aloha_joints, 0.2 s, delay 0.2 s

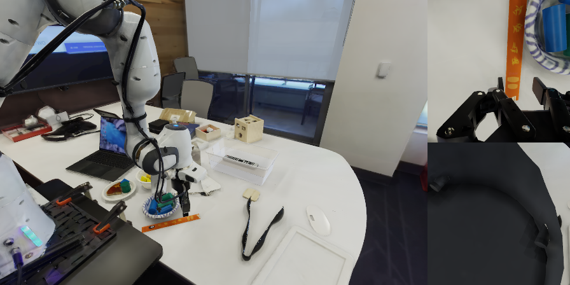R joints -29 41 0 -138 -12 179 23, 394 -198 56, -1 1 -100, 66 75 0, 46. Camera -49 -614 642, 76 47 -45, 52 -85 -2
[-0.508, 0.711, -0.004, -2.417, -0.201, 3.125, 0.394, 0.53]

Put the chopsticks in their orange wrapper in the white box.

[-0.496, 0.840, -0.017, -2.333, -0.200, 3.178, 0.397, 0.52]
